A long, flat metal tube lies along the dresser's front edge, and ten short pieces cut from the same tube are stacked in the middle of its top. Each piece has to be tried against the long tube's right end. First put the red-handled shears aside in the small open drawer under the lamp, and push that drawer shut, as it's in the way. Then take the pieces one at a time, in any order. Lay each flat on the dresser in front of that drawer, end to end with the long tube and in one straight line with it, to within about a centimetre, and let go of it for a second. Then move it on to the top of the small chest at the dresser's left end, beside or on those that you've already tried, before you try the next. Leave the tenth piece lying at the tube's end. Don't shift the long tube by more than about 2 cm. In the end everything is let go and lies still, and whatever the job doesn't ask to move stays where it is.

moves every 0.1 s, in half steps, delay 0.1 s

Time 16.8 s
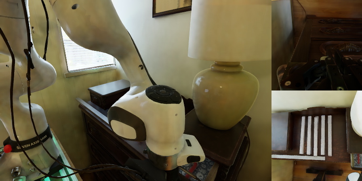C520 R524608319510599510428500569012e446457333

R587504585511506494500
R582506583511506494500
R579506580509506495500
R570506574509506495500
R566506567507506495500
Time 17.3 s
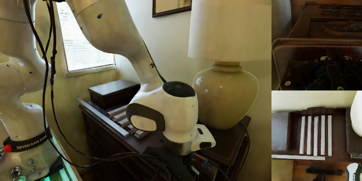C520 R538608332514598514428500569012e452460335

R556506558507508495500
R549506550507508497500
R539506543506506498500
R535504536506506498500
R525504527504506499500
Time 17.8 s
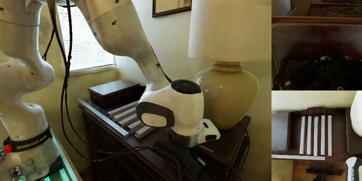C520 R546608340516597516428501569012e456463336

R518502521504506500500
R514502516504506500500
R511502513504506500500
R511500513504508500500
R511500511504508500500
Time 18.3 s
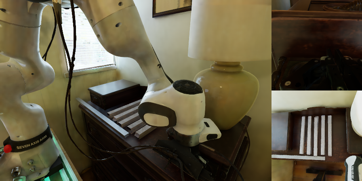C520 R547609341517597517428500569012e457464336

R508498510503506501500
R507498508
R507498508
R507498508
R484486502499506503500
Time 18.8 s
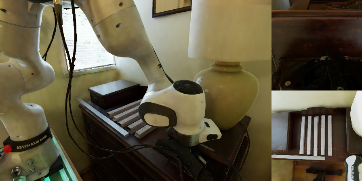C520 R547609342517597517429500571012e457464336

R459474494498510505500
R415452489491516510500
R373428485487518516500
R345408519482510520540
R333394556481502522540
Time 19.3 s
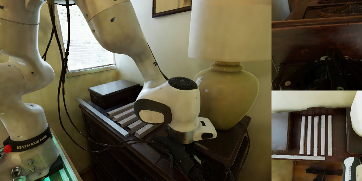C520 R541606341514598514435499576013e452460339

R340394598480496520540
R350402618480492520535
R368422632478492521527
R386440636478492521518
R418466640477494519510
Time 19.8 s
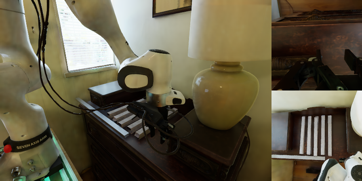C520 R520591364502600505432498573053e434448352

R442488641477496519500
R466512632477498517500
R488530624478500517500
R501554594482502515500
R508572567486502514500
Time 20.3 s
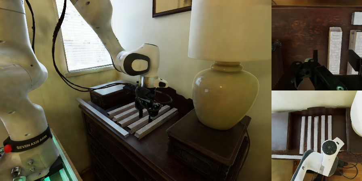C520 R511590394492600494429499570059e434449359

R507574531489504511500
R507566506490502508500
R505542492491502503500
R505518485492502501500
R505502485493500498500
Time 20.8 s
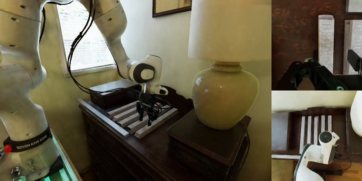C520 R511602402486599491430497571059e447456363

R503496484493500498500
R500494483493500498500
R497496482493500498500
R496496484493500498500
R495496487
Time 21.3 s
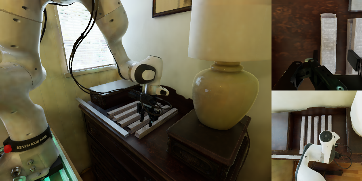C520 R513602402487599490430498571059e448456363

R492494490
R493494494
R496494495
R496494495
R497494497
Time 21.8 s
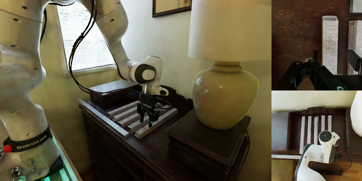C520 R512602401487598488430499571059e448456363

R497496497
R497498499
hold
hold
hold
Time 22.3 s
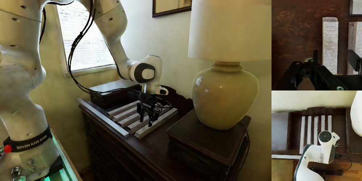C520 R512601400487598488430500571059e447456363

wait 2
R501520502
R501536504
R501548504
R505558507
R508550510
R510538509
R512524510
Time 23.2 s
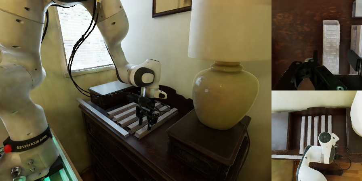C520 R510606399487598486430500571059e449458364

R515516512
R515514512506500498460
R515514512506500498460
R512514510504500499460
R509512507503500501460
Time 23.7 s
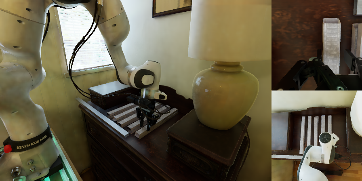C520 R511608400487598488430500571043e450458364

R506508504503500501463
R504506500500500500469
R500506500501500502469
R499506498501500502469
R497506499
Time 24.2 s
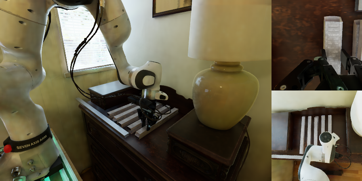C520 R512608401488599488430500571032e450459364

R497506499
R497506499
R497506499
R490476497
R485448495501502502490
R448426509501524502490
R408408523501546502490
R367418539500566500490
R340436547498578501490
R326456548496584500490
R328468549497586497490
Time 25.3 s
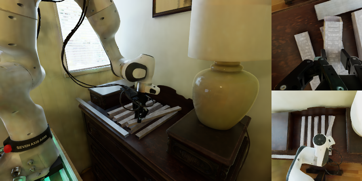C520 R498600409484599495457498590032e441453364

R338474547497588497490
R345476543498588494490
R361478535498590494490
R373478526498590494490
R400478512496590495490
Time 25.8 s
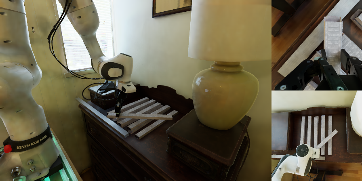C520 R469599422482598504512498599032e427447367

R419478500496590495490
R468480465496588495490
R505482434496586495490
R556486392496566495490
R590488364498548494490
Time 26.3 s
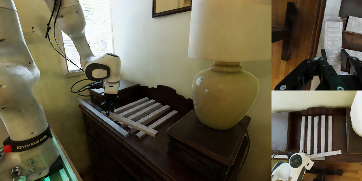C520 R460598423486599510561500579032e418445366

R614488349499528496490
R621490344499514498490
R620492346
R619494355501496502490
R612504371501492504490
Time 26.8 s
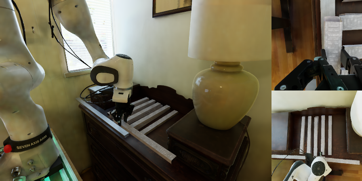C520 R482598395492599511574498567032e421445360

R607516381502492506490
R583544414500492506490
R560568443501492508490
R530574476503494507490
R516568496502494506490
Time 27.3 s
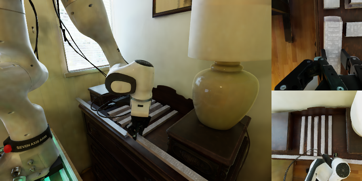C520 R500603376491599511574499568032e435449356

R508544504503494501490
R505520502
hold
R502490499
R499488498
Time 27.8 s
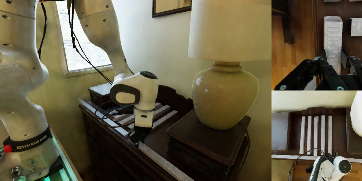C520 R502612376490599511573500568032e445454355

R497488499
R495490498
R495490498
R493492498
R491494499
